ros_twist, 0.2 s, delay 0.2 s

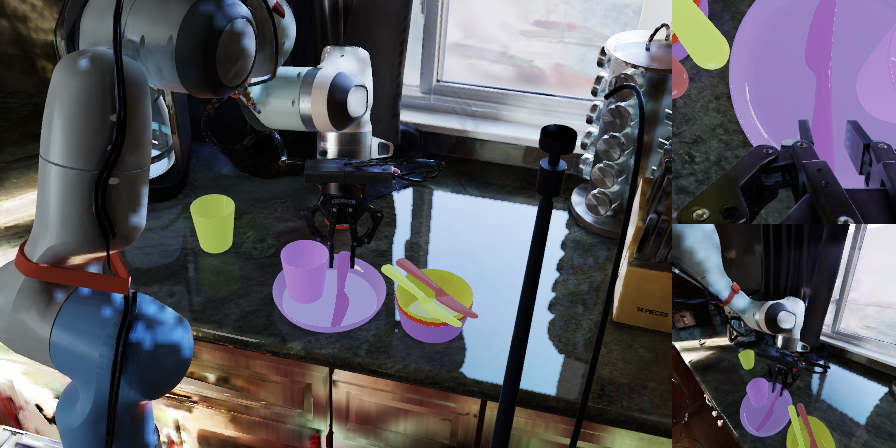R 474 -149 43, -39 -11 -92, -27 96 0, 30. Camera -547 -463 889, 77 25 -59, 30 -95 0

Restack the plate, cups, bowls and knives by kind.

twist: {linear: {x: 0.000, y: 0.000, z: 0.000}, angular: {x: 0.00, y: 0.00, z: 0.00}}
gripper: {position: 0.030}
